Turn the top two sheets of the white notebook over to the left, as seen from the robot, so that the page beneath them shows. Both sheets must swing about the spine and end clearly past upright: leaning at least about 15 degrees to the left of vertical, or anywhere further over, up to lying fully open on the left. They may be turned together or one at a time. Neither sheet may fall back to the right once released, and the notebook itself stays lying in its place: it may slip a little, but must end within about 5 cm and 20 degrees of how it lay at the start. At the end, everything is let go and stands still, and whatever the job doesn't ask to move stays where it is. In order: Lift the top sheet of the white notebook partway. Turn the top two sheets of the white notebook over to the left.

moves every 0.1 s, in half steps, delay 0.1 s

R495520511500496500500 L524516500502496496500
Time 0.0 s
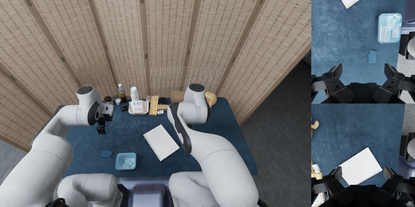C551 R542693359499600502501502400085e544610240 L419694357500600501502501400085e420610239

R487538523500492500500 L548532500502492495500
R480568539501488498500 L583558500503486488500
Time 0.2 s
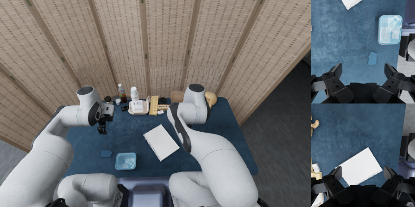C551 R541696361499600502504502400085e544609243 L423697357502600501505501400085e420609239

R476580548501484498500 L598568501504482486500
R476586548501484498500 L602576502505482485500
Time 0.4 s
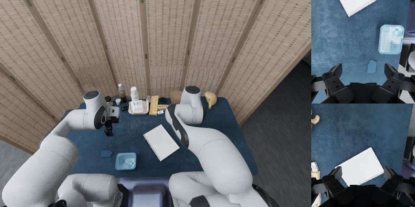C551 R539702364500600502508502400085e544607249 L431702357506600503510502401085e420609240

R478586547501484498500 L600576502504482486500
R480584544501484498500 L598576501504482486500
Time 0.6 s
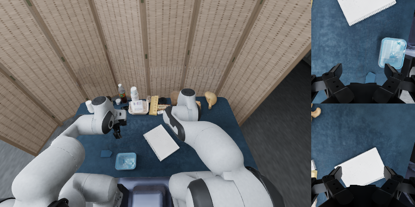C551 R537712369500600502514502401085e544604258 L441710357511599505517503401085e419608243

R479586541501484498500 L598578503504480486500
R481588542501484498500 L595582504507480485500
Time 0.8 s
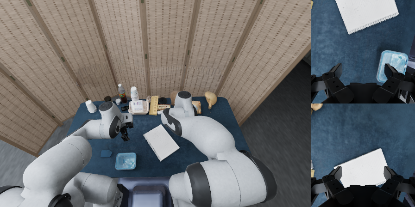C551 R535721373501600502520502402085e544602268 L452717357515599507524503403085e419606248

R481588542501484498500 L593586503507482485500
R483590538499484497500 L590590501505482485500
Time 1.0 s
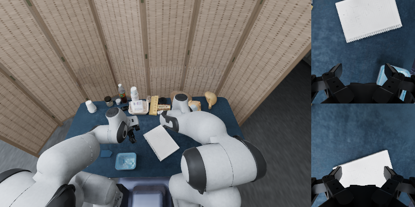C551 R532733378501600502528501404085e543602282 L464728357521597511533504406085e420603259

R483588536501484498500 L589590503505482485500
R484590535501484498500 L583594505505482485500
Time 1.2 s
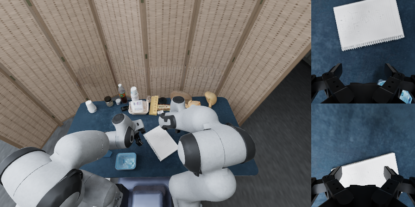C551 R531740380502600502532501405085e542603291 L471735357524596513538503407085e423602269

R485592533501482498500 L582594504505482485500
R488584527501484498500 L572592506504482486500e598542632
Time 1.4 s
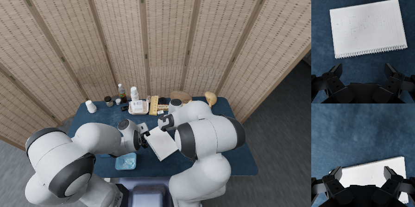C551 R529752384502600502540501408085e540607304 L480745357529594516544502410085e430603284

R488574525501488498500 L562586504505482489500e591548618
R494536513501494498500 L553584495503484493500e581548603
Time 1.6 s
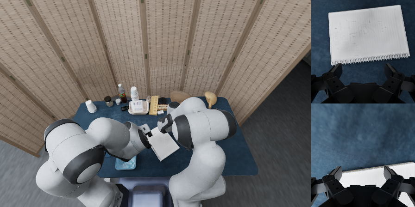C551 R528759386502600502543501410085e540610311 L483748359531593518546502411085e434605290

R497526512501496498500 L551586488503486493500e578552590
R496528509501494498500 L551582490503486493500e577552572
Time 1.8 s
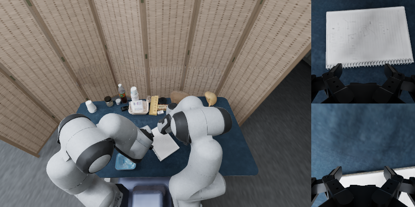C551 R528762387503600502545500411085e539612316 L486754359533592520550501413085e440608297

R497534507500494500500 L539564496502488495500e561542550
R498528505 L530546502502492495500e545532531
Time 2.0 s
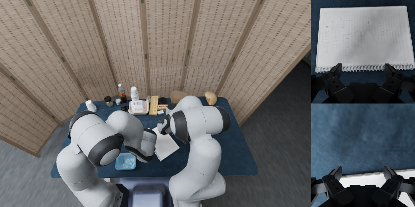C551 R527765388503600502547500412085e539613318 L490760357534592521553500415085e445612302

R500504504 L511520505
L496498505
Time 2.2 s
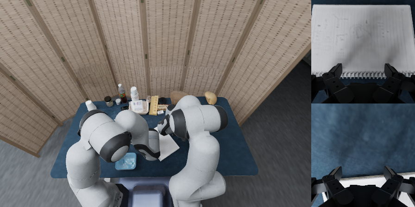C551 R527768388503600502547500412085e539615320 L492765358534591523555500417085e450615305

L497496501
hold
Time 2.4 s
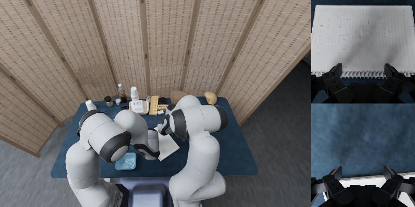C551 R527767388503600502547501412085e539615320 L492764358535591523555500417085e450615305

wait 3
R496506498 L501502498
R495510498500498500500 L500506500
R493512497 L498506499
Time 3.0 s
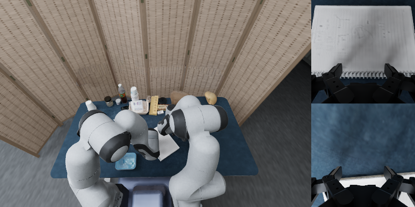C551 R527768388503600502548500412085e538615321 L492765358535591523555500417085e450615305

R496512500 L497506501
R499514502 L499506502
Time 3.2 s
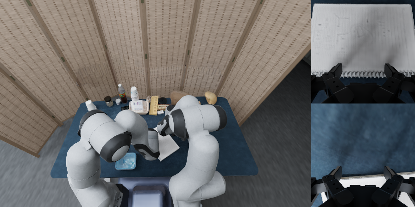C551 R526769388503600502548500412085e538616321 L492765358535591523555500417085e450615306

R501512503 L502506501
R501514503 L500506500
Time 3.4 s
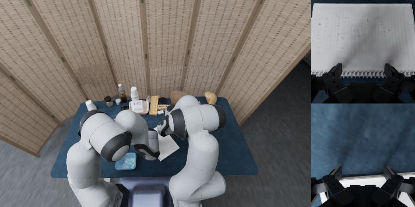C551 R526770388503600502548500412085e538616322 L492766357535591523555500417085e450615306

R501512503 L499506502
R499512502 L499504502
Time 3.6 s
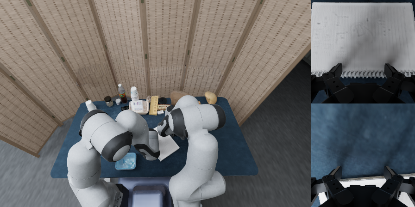C551 R526771388503600502548500412085e538617323 L492767357535591523555500417085e451615306

R500510504
R500508504
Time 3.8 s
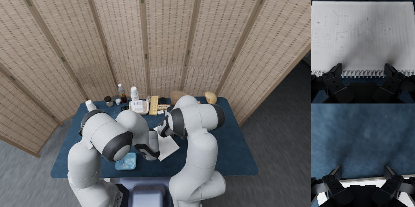C551 R526772388503600502548500412085e538618324 L492767357535591523555500417085e451616306

R501510503
R500510500
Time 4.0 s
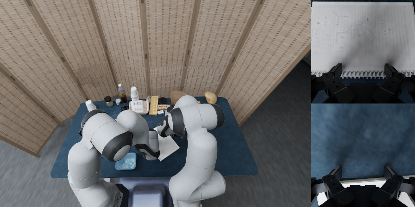C551 R526773388503600502548500412085e538618324 L492767358535591523555500417085e451616306

R500500500
hold
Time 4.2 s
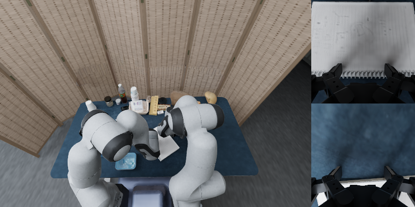C551 R526773388503600502548500412085e538618324 L492767358535591523555500417085e451616306

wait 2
R496498498 L500508500
R494498499 L499516502
R494498499 L499512502
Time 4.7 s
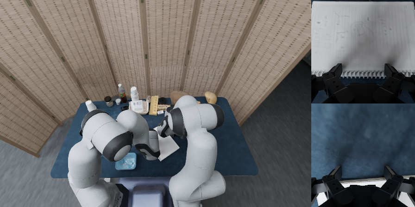C551 R525772388503600502548500412085e537618324 L492768358535591523555500417085e452616306

R498498499 L499508502
L499506502
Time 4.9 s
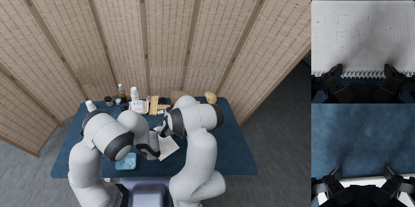C551 R525772388503600502548501412085e537618324 L492768358535591523555500417085e452616307

L500506500
L500506500
L499506502
L499506502
L499506502
L499506502
L499506502502500496500
L499506502506500492500
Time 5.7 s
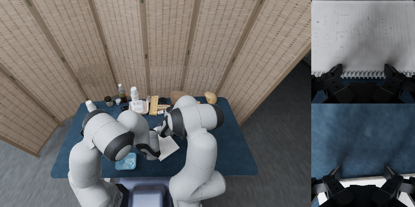C551 R525772388503600502548501412085e537618324 L492768358535591523555500417085e452616306

L500508500508500488500
L500508500508500488500
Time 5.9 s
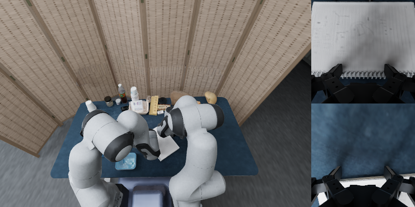C551 R525772388503600502548501412085e537618324 L492768358538589526555501417085e452616306

L498508499502500495500
L499506497
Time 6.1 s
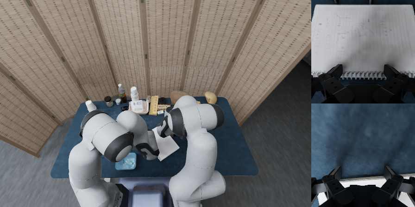C551 R525772388503600502548501412085e537618324 L492768358541587528556501417085e452616306

L499504497
L499504497
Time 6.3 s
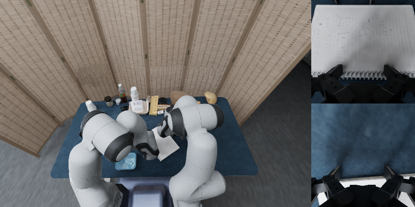C551 R525772388503600502548501412085e537618324 L492768358541587528556501417085e452616306

L499504497
L499504497
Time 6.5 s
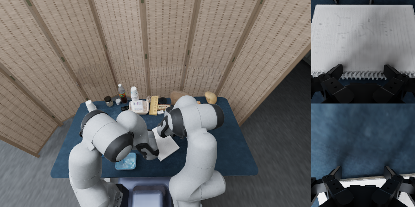C551 R525772388503600502548501412085e537618324 L492768358541587528556501417085e452616306

L499504497
L499504497
R495500498 L499504497
R490500493 L499504497
R492500494 L499504497
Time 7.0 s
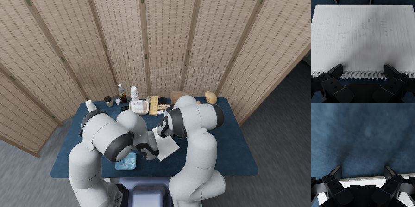C551 R525772387503600502548501413085e537617324 L491768358541587528556501417085e452616306

R493500497 L499504497
R493496497 L499504497
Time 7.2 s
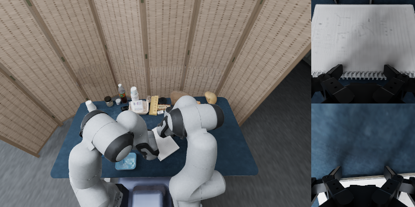C551 R525772387503600502548501413085e537617323 L491768358541587528556501417085e452616306

R494488495 L499504497
R492480494495500506500 L499504497
